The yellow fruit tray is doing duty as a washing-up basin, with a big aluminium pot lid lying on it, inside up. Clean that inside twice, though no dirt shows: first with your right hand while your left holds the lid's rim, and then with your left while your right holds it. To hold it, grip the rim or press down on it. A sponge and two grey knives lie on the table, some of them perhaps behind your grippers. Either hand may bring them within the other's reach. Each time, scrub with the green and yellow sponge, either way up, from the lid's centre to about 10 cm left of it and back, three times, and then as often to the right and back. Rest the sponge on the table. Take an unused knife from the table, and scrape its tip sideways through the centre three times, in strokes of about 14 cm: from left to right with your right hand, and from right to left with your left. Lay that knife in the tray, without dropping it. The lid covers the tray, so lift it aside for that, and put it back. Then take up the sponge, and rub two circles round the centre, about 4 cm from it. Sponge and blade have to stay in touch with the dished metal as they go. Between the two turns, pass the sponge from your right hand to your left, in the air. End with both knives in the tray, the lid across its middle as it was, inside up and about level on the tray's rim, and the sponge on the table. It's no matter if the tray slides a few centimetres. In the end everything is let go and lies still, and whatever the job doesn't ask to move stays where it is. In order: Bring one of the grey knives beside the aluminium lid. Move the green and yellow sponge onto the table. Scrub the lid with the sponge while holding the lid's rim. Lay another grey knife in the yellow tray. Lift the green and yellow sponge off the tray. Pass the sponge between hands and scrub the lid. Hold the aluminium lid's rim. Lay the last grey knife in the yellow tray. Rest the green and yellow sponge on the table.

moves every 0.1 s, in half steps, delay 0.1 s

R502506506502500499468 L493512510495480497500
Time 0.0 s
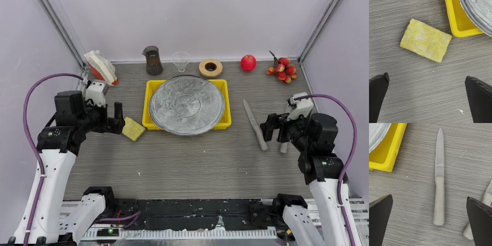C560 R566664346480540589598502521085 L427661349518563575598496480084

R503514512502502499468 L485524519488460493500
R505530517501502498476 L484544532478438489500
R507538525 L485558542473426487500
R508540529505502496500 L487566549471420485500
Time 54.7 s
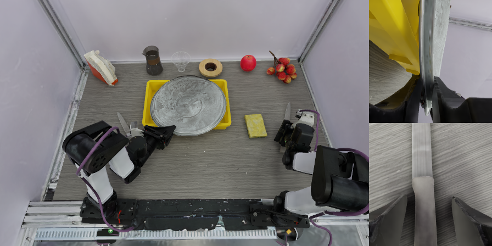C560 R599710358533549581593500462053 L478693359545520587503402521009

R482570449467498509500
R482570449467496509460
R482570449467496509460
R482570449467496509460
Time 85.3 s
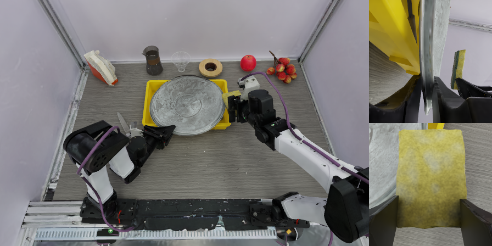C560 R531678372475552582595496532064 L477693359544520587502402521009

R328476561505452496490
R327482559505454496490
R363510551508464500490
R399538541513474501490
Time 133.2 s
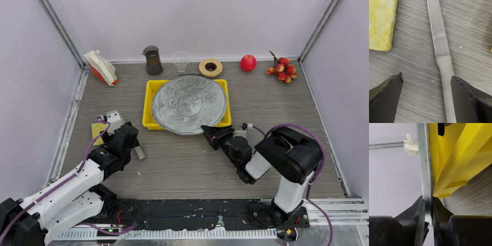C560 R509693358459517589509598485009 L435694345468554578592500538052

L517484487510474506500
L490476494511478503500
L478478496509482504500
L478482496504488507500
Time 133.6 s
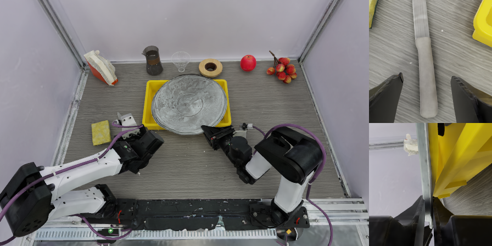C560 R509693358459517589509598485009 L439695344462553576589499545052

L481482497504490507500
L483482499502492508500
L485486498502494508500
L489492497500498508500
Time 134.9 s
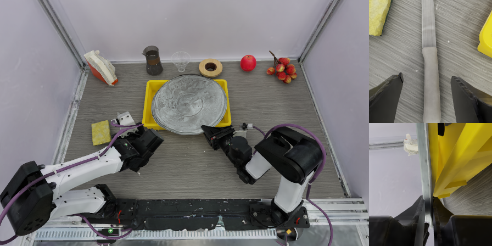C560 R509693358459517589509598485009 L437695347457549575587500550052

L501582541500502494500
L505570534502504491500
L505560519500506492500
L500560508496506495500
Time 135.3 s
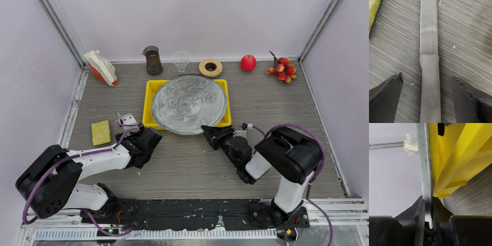C560 R509693358459517589509598485009 L434706352454550573586503552052

L501552496493506496500
L503544487488508495500
L502538479486508494500
L497546468479510498500
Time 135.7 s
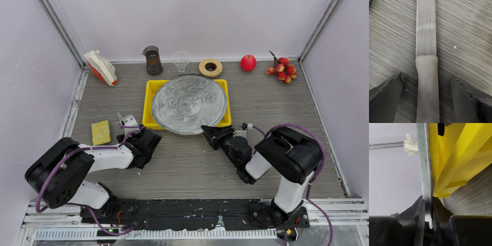C560 R509693358459517589509598485009 L434710353454550573586503551052

L497546468479510498460
L495546468479510498460
L493544467479508500460
L490544465480508502477
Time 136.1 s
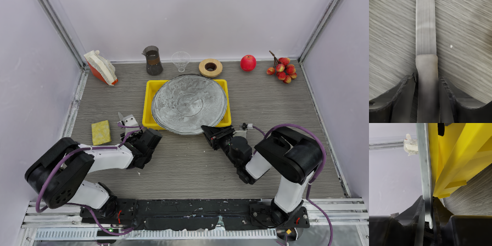C560 R509693358459517589509598485009 L435710353455551574586502551024

L490544465480508502477
L490544465480508502477
L490544465478508502490
L490544465478508502490
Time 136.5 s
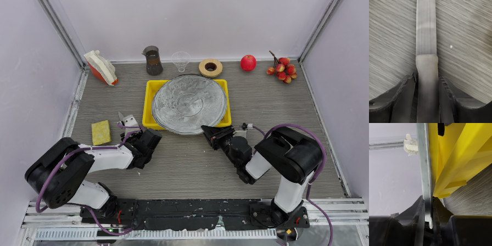C560 R509693358459517589509598485009 L435710353455550574586502551024

L490544465478508502490
L490542465478508502490
L490542465478508502490
L490542465478508502490
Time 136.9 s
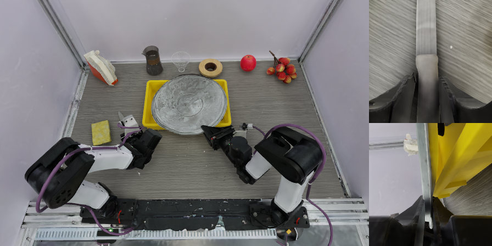C560 R509693358459517589509598485009 L435710353455550574586501551024

L490542465478508502490
L490542465478508502490
L493472483497500505490
L496402501517492508490
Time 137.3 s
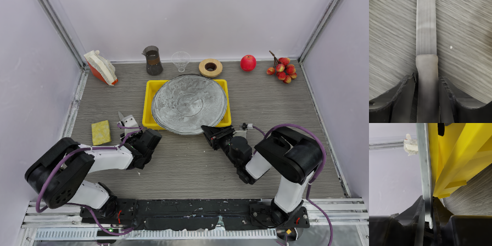C560 R509693358459517589509598485009 L435710353455550574586501551024

L504354501515496508490
L518314512520496505490
L542312517512510499490
L556332513500522500490
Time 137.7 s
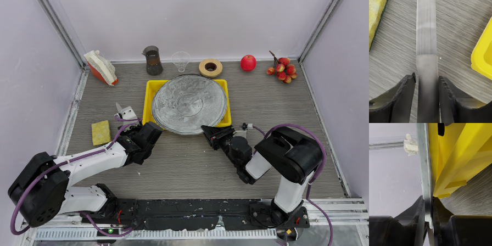C560 R509693358459517589509598485009 L439687355457545578587497550024

L586378519481546505490
L618410527465566510490
L633438537458578507490
L639454544456584506490
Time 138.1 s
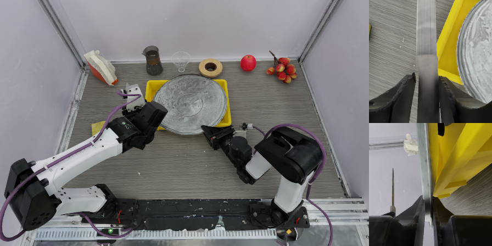C560 R509693358459517589509598485009 L453669360474552581596503529024

L640456540458586499490
L642448539460586497490
L646442548469578492490
L655440558476572488490
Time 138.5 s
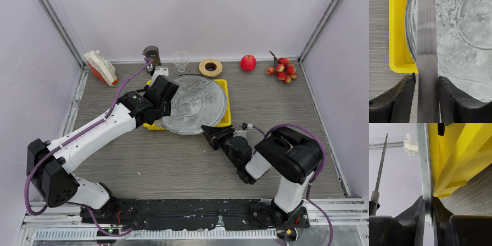C560 R509693358459517589509598485009 L473663368502569573599506492024

L637466538482556488490
L616490515487544491490
L582520496492526494490
L569532495496514495490
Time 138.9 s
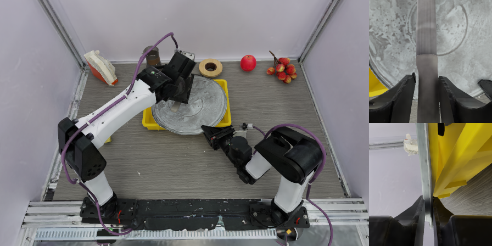C560 R509693358459517589509598485009 L489664373516576563596504471024

L558530498498510494490
L548528501498508492490
L537510506501504489490
L531494508504504486490
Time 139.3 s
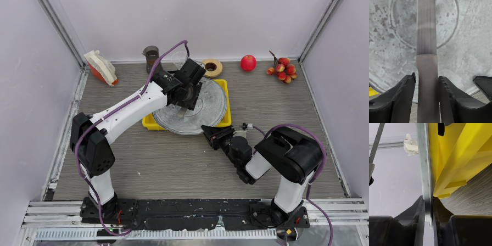C560 R509693358459517589509598485009 L493671371515580558594506467024

L531484506506504486490
L531484506506504486490
L529484506506502486490
L529484508506502486490
L527484507506502486490
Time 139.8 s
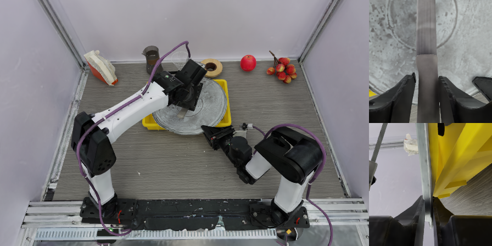C560 R509693358459517589509598485009 L494671371517579559594505467024

L521486507505502488490
L512490505504500493490
L505492503
L500496500
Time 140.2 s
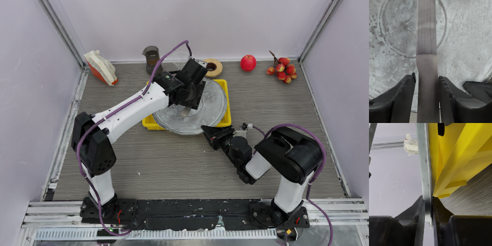C560 R509693358459517589509598485009 L497670372521577560594501466024

L498496499
L496496499
L496496499
L495498497
L496498499
L496496499
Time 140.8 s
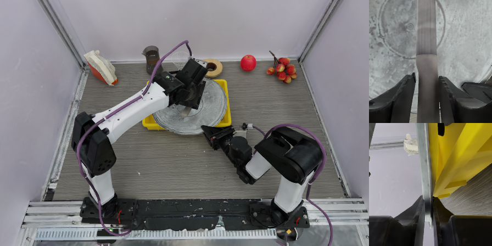C560 R509693358459517589509598485009 L497670372521577560594501466024

L498494499
L498494499
L498494499
L498496499
L498496499
L498496499
L498496499
L498496499
L498496499
hold
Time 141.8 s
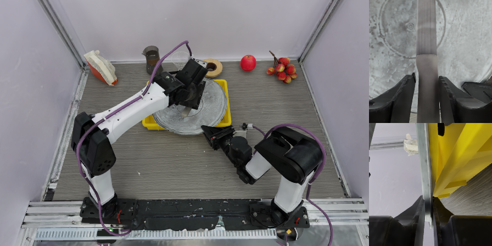C560 R509693358459517589509598485009 L497669372521577561594501466024

hold
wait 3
L490524451476530511490
L481548402453558524490
L474550393449560527490
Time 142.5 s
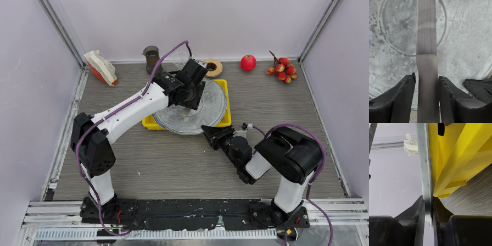C560 R509693358459517589509598485009 L496671368522581554592502460024

L469542405455550523490
L473526439469518515490
L477520461477494506490
L473518472480466503490
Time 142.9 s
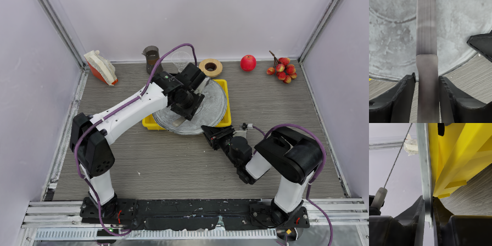C560 R509693358459517589509598485009 L492674359520590539585504448024

L471518477482446503490
L464516483486426502490
L457516487490414503490
L457512493494410502490
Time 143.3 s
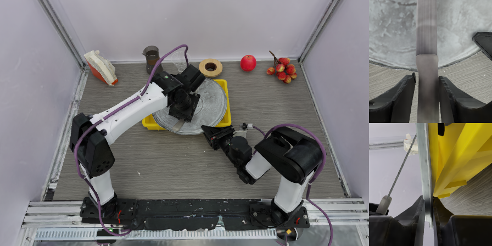C560 R509693358459517589509598485009 L489675357510591539596501473024

L456510498501410502490
L459508501503422503490
L462506504505432503490
L470506504505452505490
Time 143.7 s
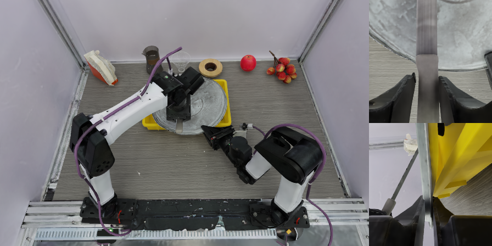C560 R509693358459517589509598485009 L484676358494591542599500514024

L474506505504466505490
L486498531512496507490
L497490557519520509490
L523488558519556507490
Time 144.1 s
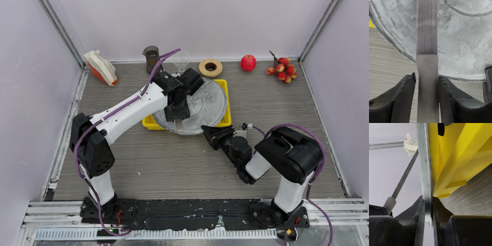C560 R509693358459517589509598485009 L483675359491589545598500519024

L548488551514586506490
L558494527505608503490
L563500503496620501490
L542512472483616505490
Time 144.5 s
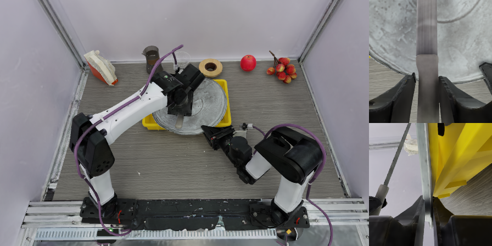C560 R509693358459517589509598485009 L489674363509587548598502478024

L518520445474610511490
L496522443473584514490
L481522445473560516490
L477518463478522510490
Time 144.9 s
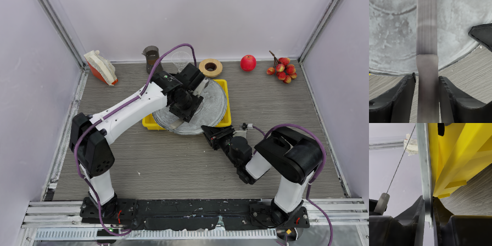C560 R509693358459517589509598485009 L491675357520592535581504441024

L479518470479494506490
L477518475480464503490
L471516477480440503490
L467516484484418502490
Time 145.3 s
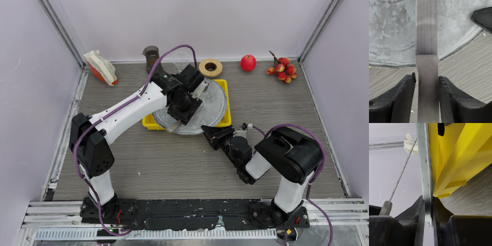C560 R509693358459517589509598485009 L489676354517594531585502448024

L464514489488404501490
L463512496494400502490
L463512502498400501490
L467510507502412501490
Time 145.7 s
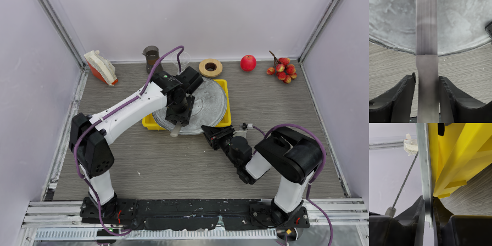C560 R509693358459517589509598485009 L485676354502594534600500493024

L467508509505426503490
L469508509504446505490
L473508508502462508490
L483502534510494507490
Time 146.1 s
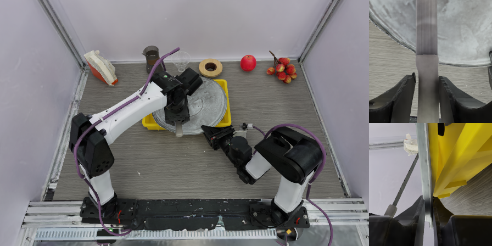C560 R509693358459517589509598485009 L483676355494593536599499517024

L490496561519520509490
L513494561519558507490
L534494555516590504490
L549498526505614503490
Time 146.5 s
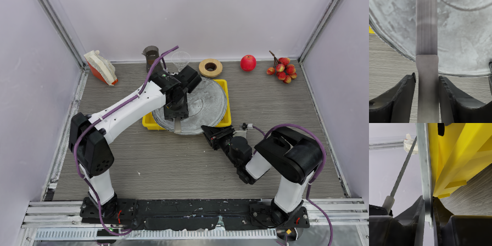C560 R509693358459517589509598485009 L484675361498590543600501501024

L554504501497628503490
L528514467482630509490
L502522441473628514490
L483522440471600516490
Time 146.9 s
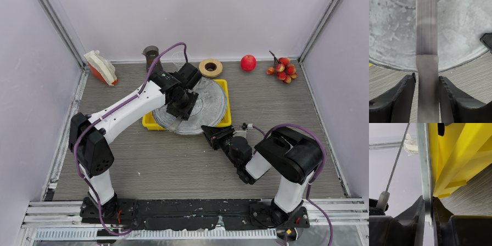C560 R509693358459517589509598485009 L488675358518592535585503447024

L471522442472574518490
L470518459477528513490
L476516465477496508490
L476516467477462506490
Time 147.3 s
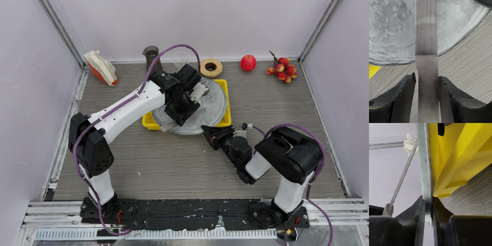C560 R509693358459517589509598485009 L485676354518595525571505429024

L475516470478438504490
L477514475482416503490
L476514482486400502490
L478512489490396503490
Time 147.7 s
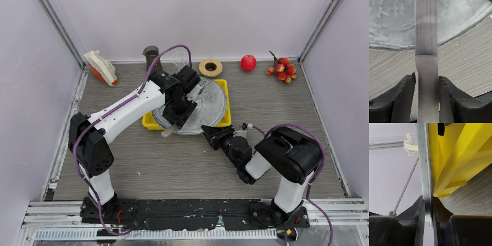C560 R509693358459517589509598485009 L484677351511596524589501455024

L480512495494396502490
L482510501496410501490
L483510505501424502490
L485510504499446502490
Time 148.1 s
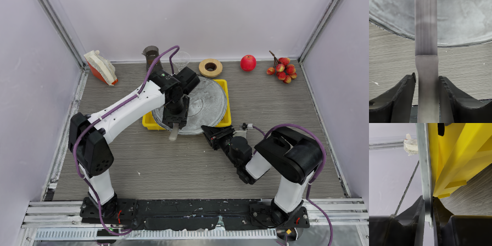C560 R509693358459517589509598485009 L483677351500596527600500499024

L485510504499462504490
L485510500497478505490
L487510499495486505490
L487510497495492505490
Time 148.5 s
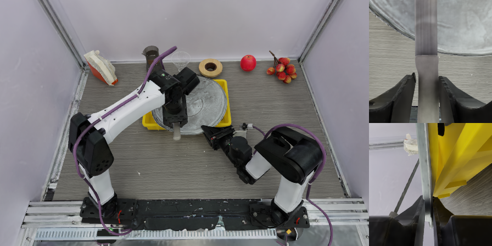C560 R509693358459517589509598485009 L483677352498596528599499510024

L487510497493494506490
L489510497495496505490
L492510500495498505490
L494508502
